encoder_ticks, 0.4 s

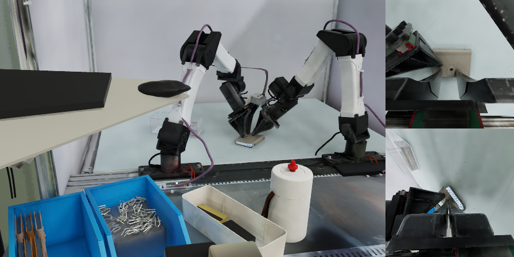R joints 27 102 43 4 -35 50, 255 -43 28, 16 72 -68, -13 -66 -74, 0. L joints -40 121 87 -58 39 93, 243 -5 35, -44 -47 -77, -74 68 1, 37. Camera -1033 393 534, 93 -14 -35, -15 -99 0
2356,3209,2536,2089,1652,2616,0,1591,3429,3036,1385,2496,3109,37

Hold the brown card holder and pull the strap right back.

2359,3212,2529,2061,1664,2611,0,1583,3425,3012,1405,2494,3098,0
